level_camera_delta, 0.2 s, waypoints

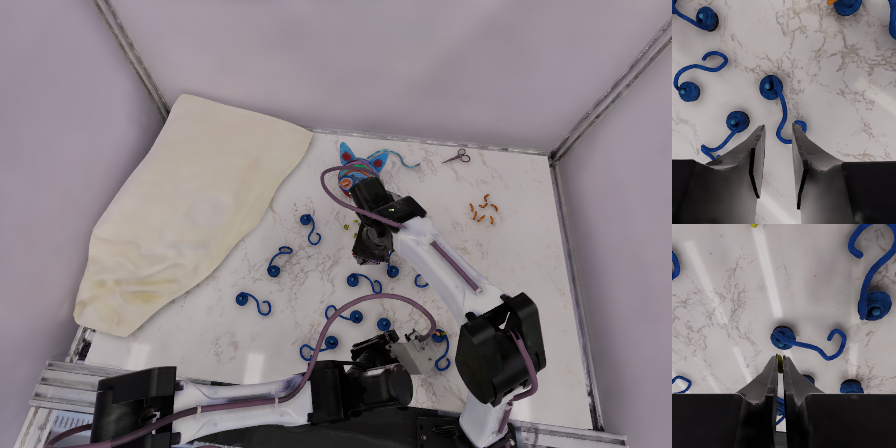R 67 776 293, -9 97 24, 95 16 -28, 4. L 100 771 104, 53 63 57, 52 30 -80, 22. Camera 864, 1 90 44, 100 -1 0

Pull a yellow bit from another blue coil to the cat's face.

R482505556517528507496 L496497497492495488499
